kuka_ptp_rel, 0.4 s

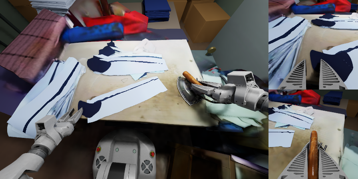R joints -62 -68 10 -91 44 -34 38, 569 -441 92, 65 35 -68, 47 -88 -1, 35. L joints 96 -2 -3 -147 -3 50 4, 399 268 19, 77 8 -63, 10 -99 0, 46. Camera 290 -116 561, 44 7 -90, 6 -100 -4

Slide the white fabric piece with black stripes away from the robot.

R: PTP_REL {A1 0.63, A2 0.37, A3 -1.11, A4 0.68, A5 -0.34, A6 0.72, A7 -0.09}
R: GRIP(0.0)
L: PTP_REL {A1 0.04, A2 -0.05, A3 -0.05, A4 0.12, A5 0.01, A6 -0.14, A7 0.06}
L: GRIP(45.3)
